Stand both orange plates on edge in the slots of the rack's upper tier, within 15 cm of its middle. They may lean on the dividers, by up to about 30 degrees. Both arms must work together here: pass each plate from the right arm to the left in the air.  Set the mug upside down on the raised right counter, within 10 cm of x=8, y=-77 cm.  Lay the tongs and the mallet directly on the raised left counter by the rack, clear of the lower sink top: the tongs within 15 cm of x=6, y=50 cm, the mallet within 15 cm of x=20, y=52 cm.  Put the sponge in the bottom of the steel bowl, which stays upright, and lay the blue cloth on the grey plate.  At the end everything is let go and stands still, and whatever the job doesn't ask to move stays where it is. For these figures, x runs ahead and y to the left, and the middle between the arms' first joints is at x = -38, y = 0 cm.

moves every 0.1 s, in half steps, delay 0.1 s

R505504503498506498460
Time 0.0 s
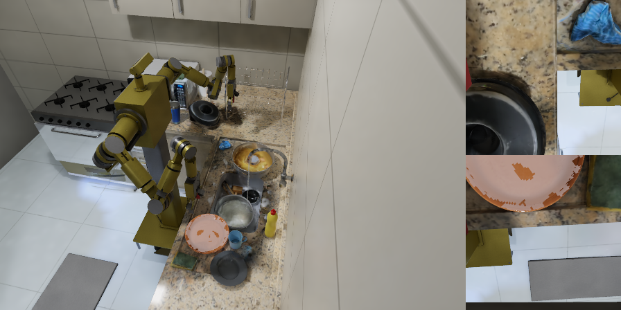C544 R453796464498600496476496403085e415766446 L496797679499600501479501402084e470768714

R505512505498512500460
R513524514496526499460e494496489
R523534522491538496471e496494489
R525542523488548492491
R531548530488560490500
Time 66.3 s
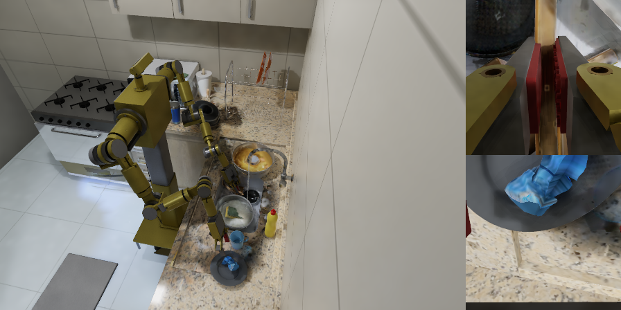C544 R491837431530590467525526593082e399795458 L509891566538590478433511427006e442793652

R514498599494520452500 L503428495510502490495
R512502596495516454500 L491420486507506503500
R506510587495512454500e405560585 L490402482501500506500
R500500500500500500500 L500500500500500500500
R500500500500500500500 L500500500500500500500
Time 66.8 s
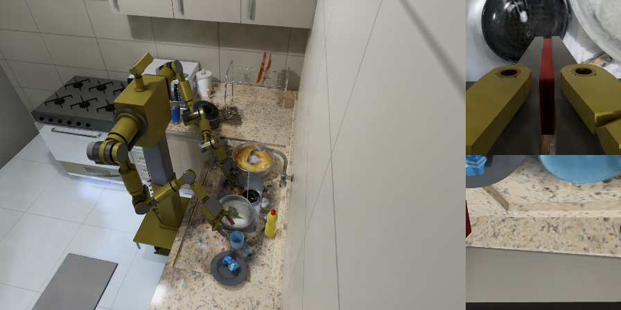C544 R495837453556570456547517586082e380812477 L509873564543589482432518429000e444791651

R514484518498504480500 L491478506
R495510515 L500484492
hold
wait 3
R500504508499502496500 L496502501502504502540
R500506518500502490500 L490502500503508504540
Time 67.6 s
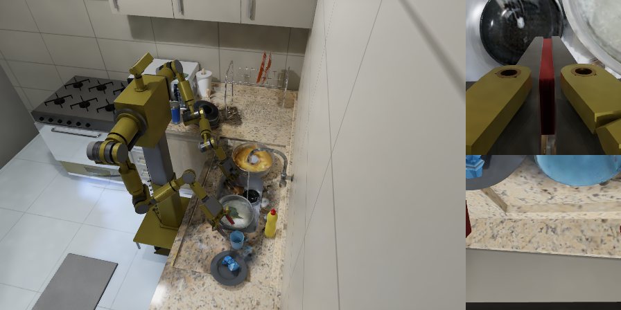C544 R496835454559567455549515586082e378813479 L508871564542589483432518429003e445790650

R493518534500502482500 L480502500506514507540
R486526542499502474500 L472504502508522511524
R478544539494500469500 L470504502509526512511
R470558533491498465500 L468504503511526512505
R469570519492494473500 L467504501509524512500
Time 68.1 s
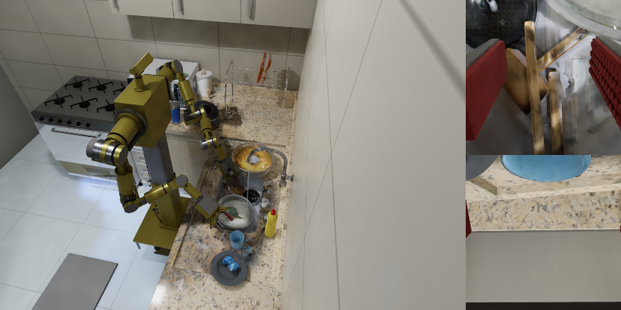C544 R494840463574548452553503585082e361817483 L500873565530594483418516445049e446789651

R473572506491492477500 L469504500506524511500
R490556492491494486500 L482502502504516507500
R505542487492496491500 L488502502501510506500
R514520487497500495500 L494500499
R514512489
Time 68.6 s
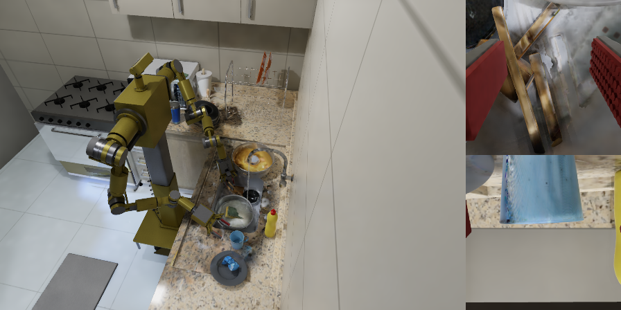C544 R491855463582532454549499587082e347816479 L494874566520597483409511460049e448787650

R509502496
hold
hold
hold
R505504497 L503504505502494498496
R512506491 L506508509502490498500
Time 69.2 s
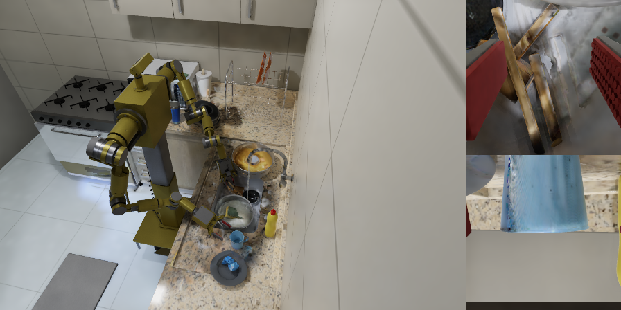C544 R493855462582532453549500587082e350816479 L495874566520597484410512459049e448787651

R523508485 L507518515499482496500
R531510481 L509526523498472492500
R530510479 L508528527500472492500e470528502
R531510481 L510528527501472494500e471524498
R531510481 L504524520499478496500
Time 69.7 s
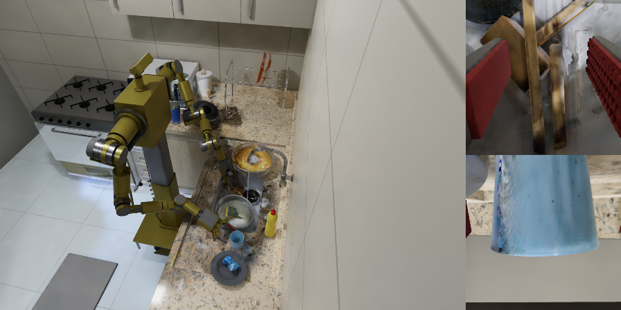C544 R500858458582532453549499587082e356816477 L498880572529595489422517440045e444791652

R531510481 L502514512499488496500
R529510482 L501506506
R529510484
R524506487
R516504490
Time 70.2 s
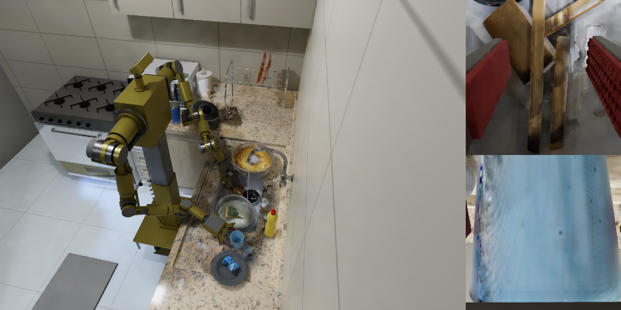C544 R508861453582532453550499587082e363815475 L498882574532595492428518433045e442793651

R509502494
hold
hold
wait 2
R500500500500500500495 L499510504500500500495
R500500500500500500495 L500518512500502502495
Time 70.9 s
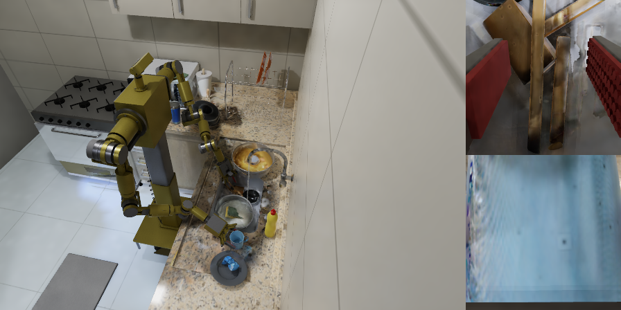C544 R509862452582532453550500587082e365815475 L498882574532594491428518433045e442793652

R500500500500500500495 L498530521501504504494
R498500500500500500494 L498540529503504504494e486518511
R500500500500500500494 L500538520502502502495e484512501
R500500500500498500494 L500536508500500502494
R500500500500500500494 L505528505500500502494
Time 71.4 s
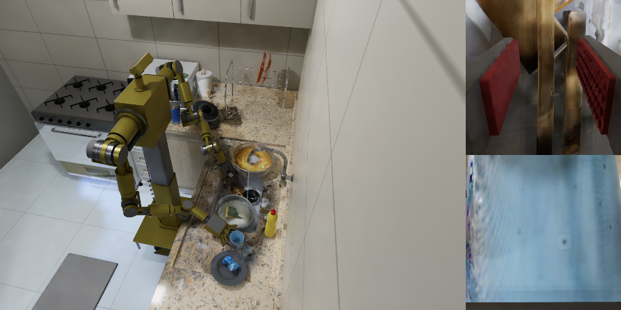C544 R510862452583532453549500587071e365815475 L499891579530595492426518435034e440796654

R500500498500500500495 L506522501500500500495
R500500500500500500495 L506520499
R500500500500500500507 L506518499
L504510499
hold
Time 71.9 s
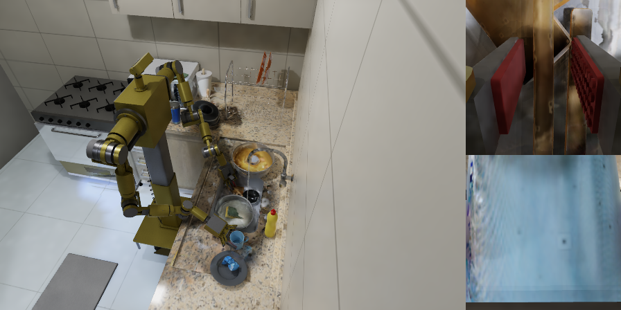C544 R510862452583532453549500587071e365815474 L500897579529595492426517435027e441794652

hold
hold
L496500503502500502495
L493502507503500504495
L496502509503500504495
L494504511505500503500
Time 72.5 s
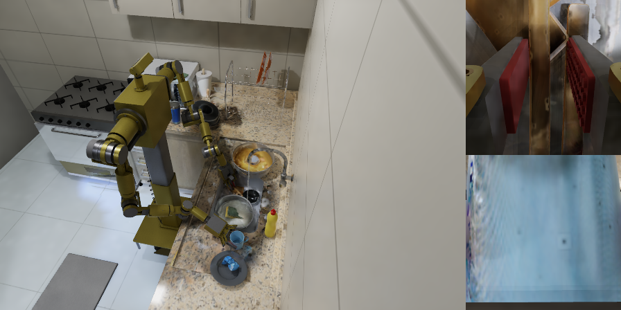C544 R510862452583532454549500587071e365815474 L499898580528596493425517436022e442793652

L497500505
hold
hold
hold
L500500500500500500478
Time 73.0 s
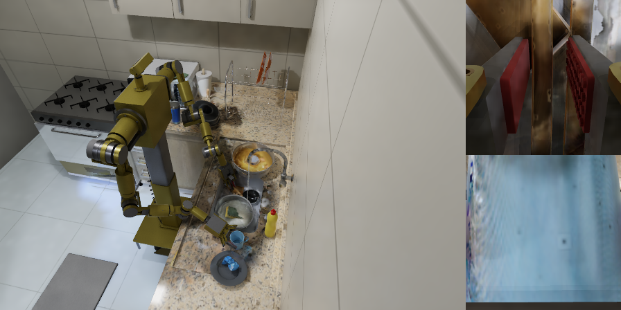C544 R510862452583532454549500587071e365815474 L499898581527596494425517436022e443792651

L500500500500500500478
L500500500500500500490
hold
hold
hold
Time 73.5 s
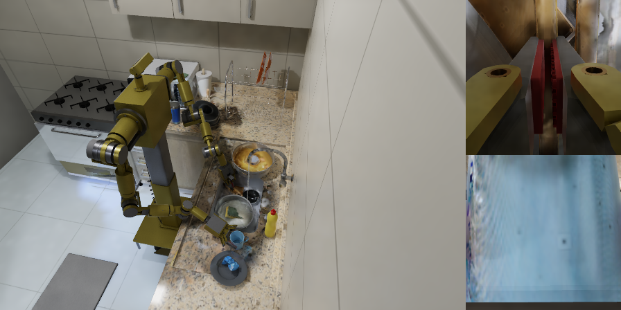C544 R510862452583532454549500587071e365815474 L499898581527596495425517436004e443792651

hold
hold
hold
hold
hold
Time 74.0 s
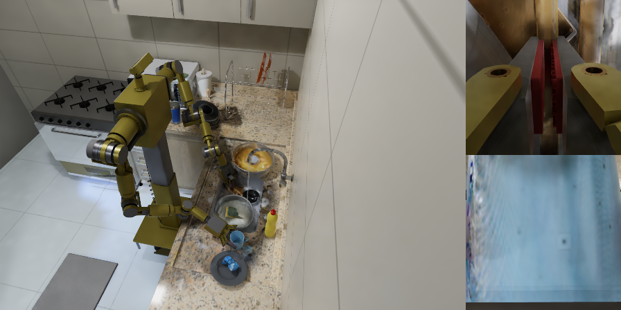C544 R510862452583532454549500587071e365815474 L499898581527596495425517436004e443792651

hold
L500500500500500500494
L500500500500500500493
L500500500498500500493
R498492500 L500500500500500500493
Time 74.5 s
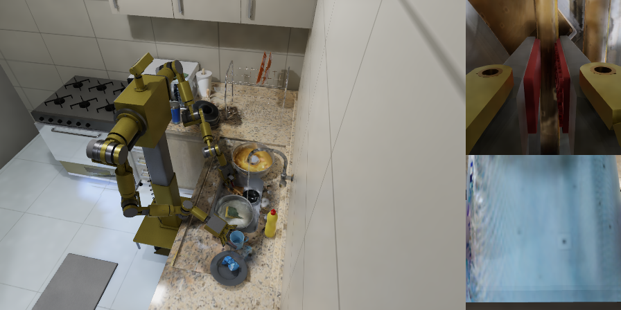C544 R510862452583532454549500587071e365815474 L499897580527596494425517436008e443792651

R496486501
R492470502
R490452502
R490448502
R490450502
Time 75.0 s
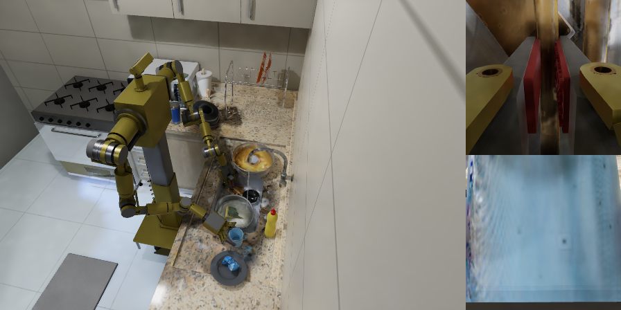C544 R508854452583532454549499587071e362815474 L498898580527596494425517436008e443792651

R492464502
R496480503
R498490500
hold
hold
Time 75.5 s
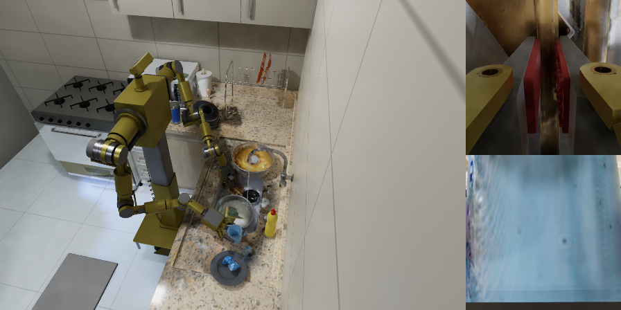C544 R507847453583532454549499587071e360815474 L498898580527596494425517436008e443792651

hold
R495492497 L502492498498496498493
R491484494 L505482495497492496493
R478474480489496506500 L508466490497488495493
R466466466476494511500 L510454488496486493493
R461472457459490521500 L510446488498490492493
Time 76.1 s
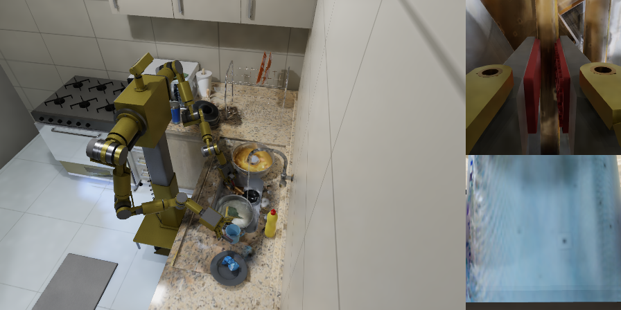C544 R503842450582532453547507588071e357814470 L500892579530595495431518430008e443793652

R455478452445484530500 L507442486500492492493
R455478450441482533500 L504436479497496496493
R454478446437484533500 L500430471
R454478446437484533500 L501422465495502505493
R454480446438484535500 L503414463492504510493
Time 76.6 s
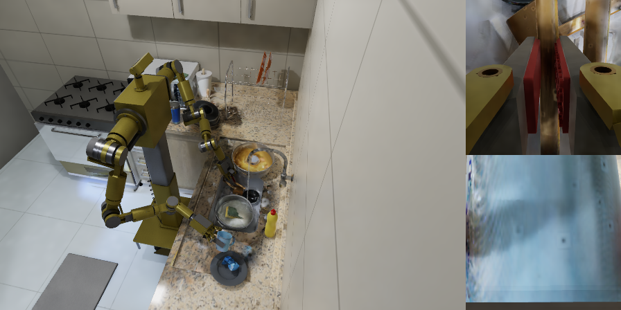C544 R491836436581528448525563573071e350806452 L501875574533594495435519427008e446789650

R454482446440486535500 L497398468492502512493
R456484444440486535500 L492384473495500513493
R456490444438486537500 L500376482498500509493
R457492441438486537500 L504374491499500504493
R457496439438486535500 L505378503499500504493
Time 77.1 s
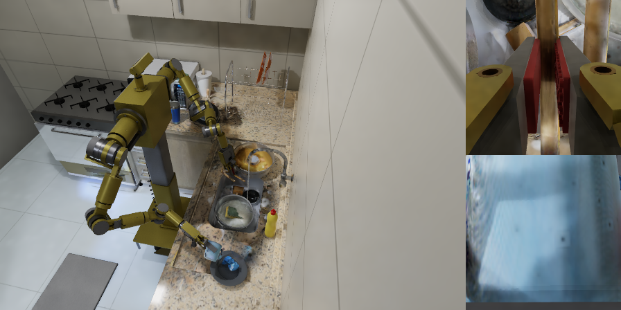C544 R478832420579524443488596524071e345792435 L499846568522597491433508427008e458773648

R456500438438488535500 L507380515499498506493
R458504437438490537500 L515408552501492506493
R460506437438490537500 L520434588506488507493
R462510436438490537500 L524470607507486507493
R462514434438492535500 L527490613507486503493
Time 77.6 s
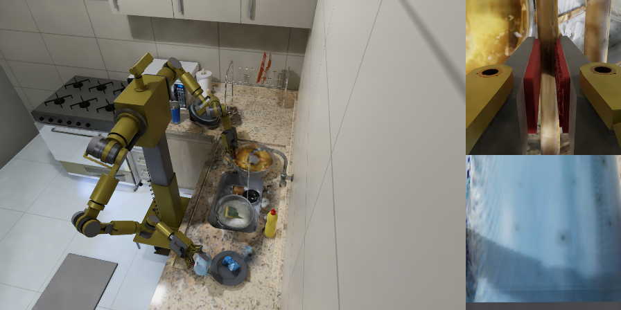C544 R467833403578516440456583465071e344778424 L501822581516599494437506423008e466764653

R462516434438494535500 L524500618509486504493
R462518434438496537500 L525500619509484504493e524510575
R464514434438496537500 L527502621509484504493e522510577
R462514434440496537500 L527500621509486502493
R469534447451498531500 L524500618509486502493
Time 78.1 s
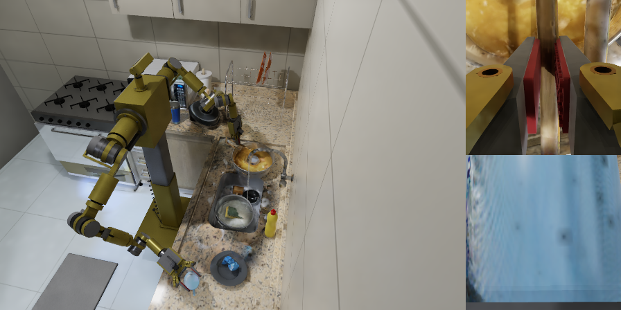C544 R456837385577507437438528427071e346774421 L508821614513599505448510415008e472767672

R477552456460500523500 L524502618509484504493
R487558478480502510500 L524500618509484502493
R497558496 L525500619509486502493
R500546502 L525500619509486502493
R500536500 L525500621511484502493
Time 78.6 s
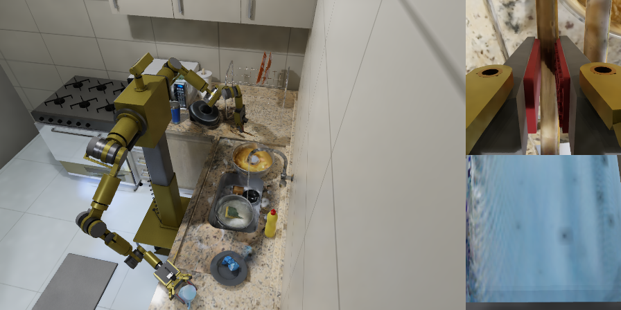C544 R452850377577502436436501423071e348783427 L515821646509599514460517410008e473769690

R498526502 L520504618511486502493
R495520505 L520508614509486502493
R495514505 L512522610508488500493
R493514507 L505534603508488500493
R495508505 L492554588506492501493
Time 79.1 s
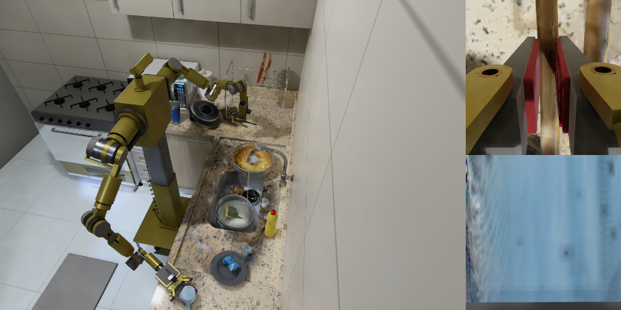C544 R451856378577501436436501423071e349788430 L519824677505597524471524407008e471770708

L482568571504496501493
L473578557
L470582545
L470578535
L475568530
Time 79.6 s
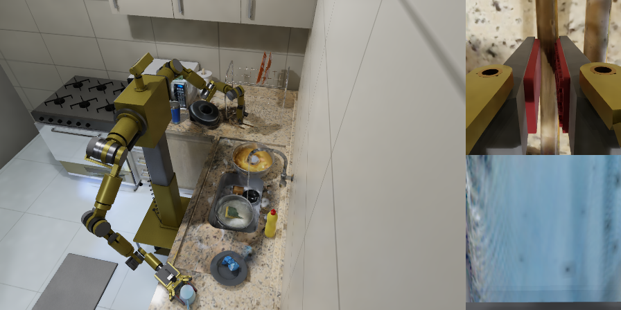C544 R451856378577501436436501423071e349788431 L514844692503596526474526407008e462779722

L485552517
L491540506
L498528500
L498522500
L498512500
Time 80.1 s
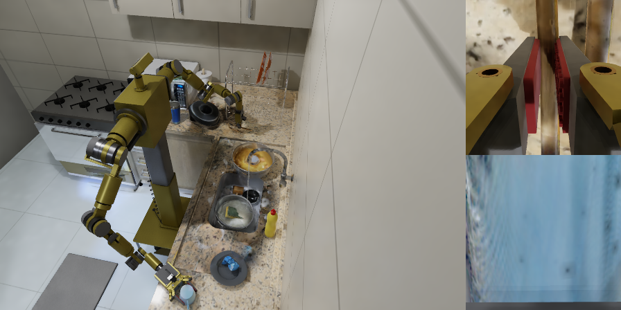C544 R451856378577501436436501423071e349788431 L512855696504596526474526407007e457783725

L500502500500498500494
L498502500500498500494
L498502500500500500494
hold
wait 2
R500500500500500502514 L500502500496500499494
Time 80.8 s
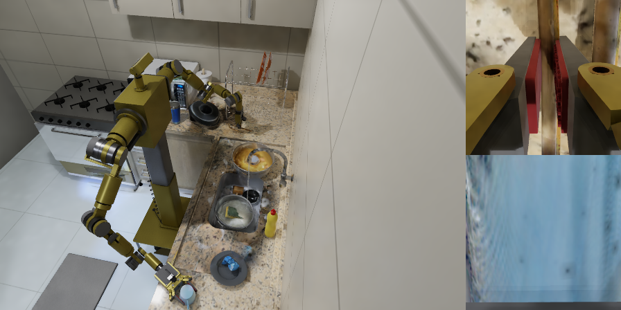C544 R451856378577501436436501423071e349788431 L512856696504596527474527407007e456784726

R500500500500500502512 L500506500493500495494
R500500500500500500510 L500510500490498492494
L498514500486498491494
L496516501484498491494
L496516501484498491494
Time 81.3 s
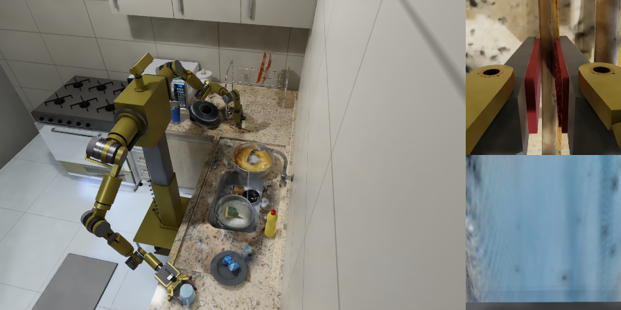C544 R451857378577502436436501423081e349788430 L513857696511598517476519405007e451785732

L496516503486498491493
L496516503486498493493
L494514501489498494493
L500500500500500500493
L500500500500500500493
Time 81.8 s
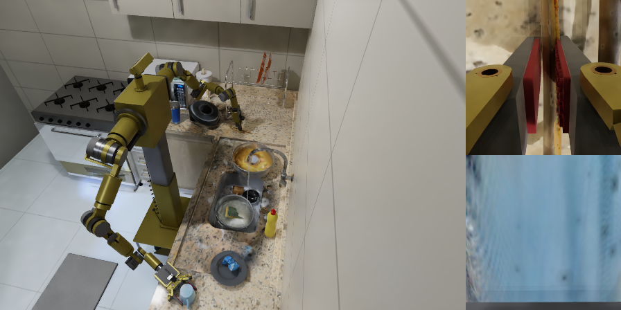C544 R451857378577502436436501423081e349788430 L513859695517598507478511403008e442787739

L508496488491500494493
L496496501
hold
hold
hold
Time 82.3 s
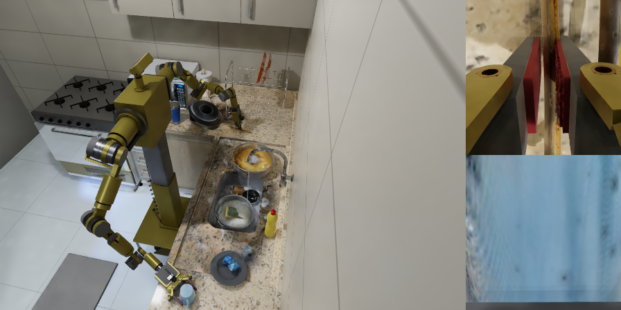C544 R451857378577502436436501423081e349788430 L513859694518598505478509403008e442787740

R498492502 L500500500500500500523
R495486505 L500500500500500500523
R488472509 L500500500500500500520
R482456514 L500500500500500500506
R477442517
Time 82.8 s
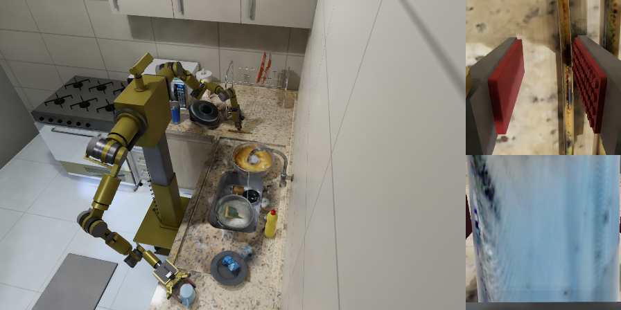C544 R449852380577502436436501423081e347784428 L513859694518598505478509403029e442787740

R474434522
R470430525 L500490500
R470426525 L500480500
R476438521 L504458499
R481452516 L504438499
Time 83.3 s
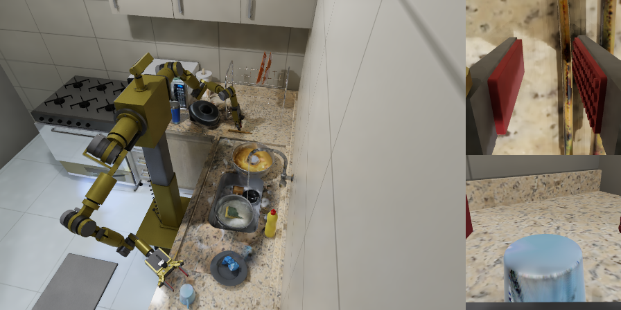C544 R442834386577502436436501423081e343768419 L513856694517598505478509403029e444786739

R486468511 L507418484498504500500
R491482508 L510404467498508500500
R497492505 L508426429496518499500
L507452394491528498500
L498468384492532500500
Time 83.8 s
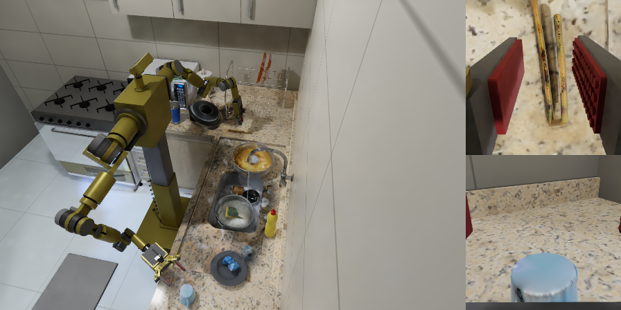C544 R439827388577502436436501423081e344761416 L514836684518598501469507405029e453780734

L494478383494532499500
L488480382493532497500
L484480381491534498500
L478482384493534495500
L472482385493534495500
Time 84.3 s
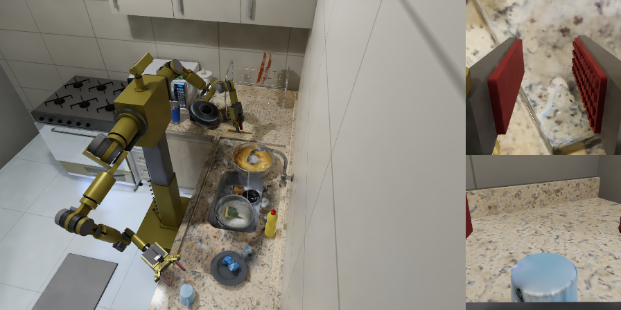C544 R439827388577502436436501423081e344761416 L511830652517598489440502420029e462780719

L472486383494536493500
L476488384496538491500
L478496384498540490500
L482500383498540488500
L484506383501544485500
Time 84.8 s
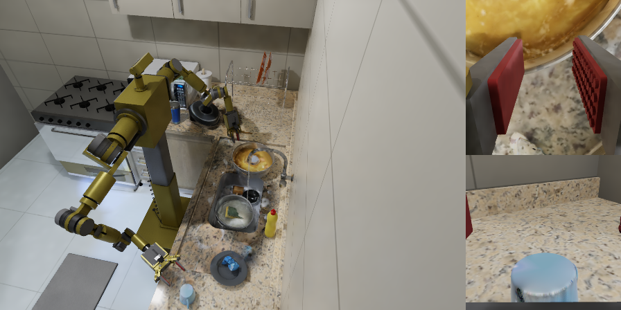C544 R439827388577502436436501423081e344761416 L504828620519596478416505447029e467780702

L488512384503544483500e494514413
L492522383506546480500e485522407
L492530383508548480500
L495534387510548480500
L504534389512548477500e480502412
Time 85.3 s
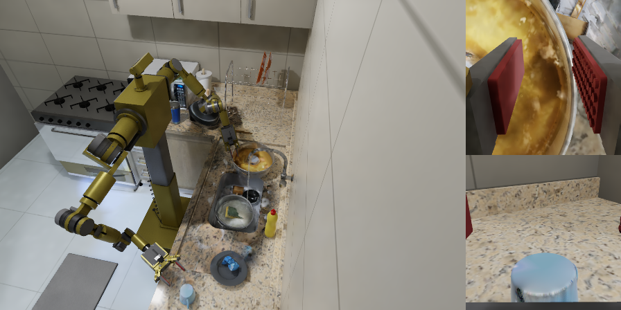C544 R439827388577502436436501423081e344761416 L502834589525593473403523490029e466781681

L503550397512544477500e466514413
L497566405512540481500
L496588440508526488500
L501608475505510495500e452548477
L496612491e445556483
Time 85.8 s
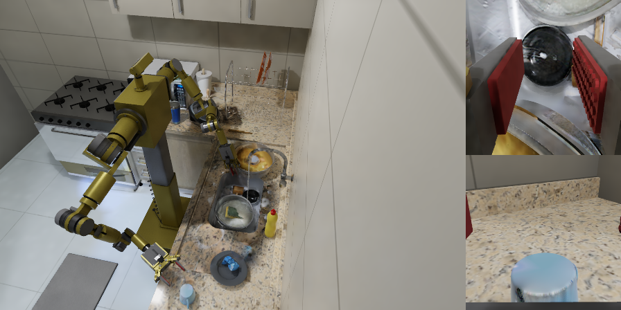C544 R439827388577502436436501423081e344761416 L504851566532590471411539525029e460783664

L493610504
L495598503
L499590504e457534490
L499580504e454534487
L492574502498498502500
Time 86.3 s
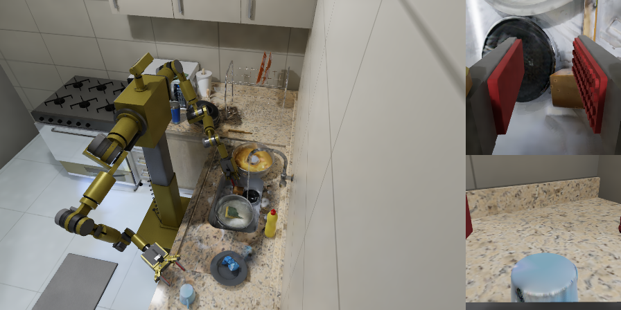C544 R439827388577502436436501423081e344761416 L504878566532591472412539527029e449793661

L496548501
L496530503
L500514500e480512492
L500502500e482510493
L496502499
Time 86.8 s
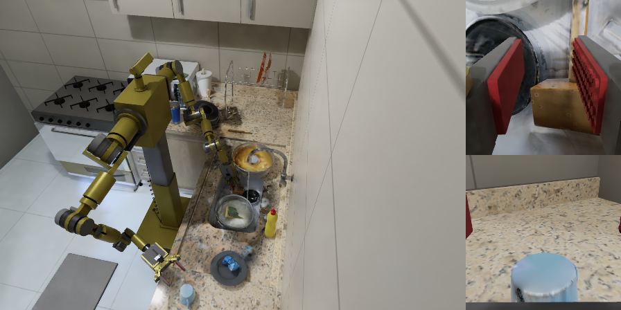C544 R439827388577502436436501423081e344761416 L504887565532590471412539526029e444796659

hold
hold
L501508504
L499516506498500502500
L496532511497500507500
L495546513495500507500
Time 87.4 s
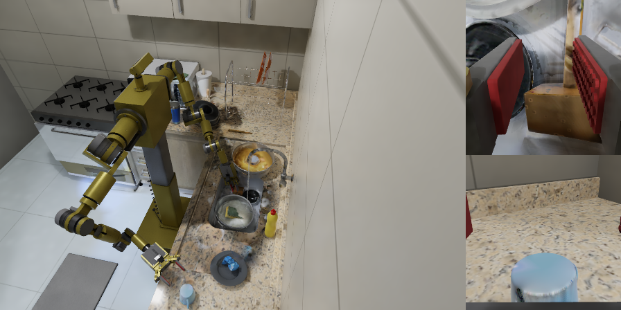C544 R439827388577502436436501423081e344761416 L503889565530591470411538525029e443796658

L497548513495500507500e490508502
L498546511497500507500
L502538508
L504526497
L505524495
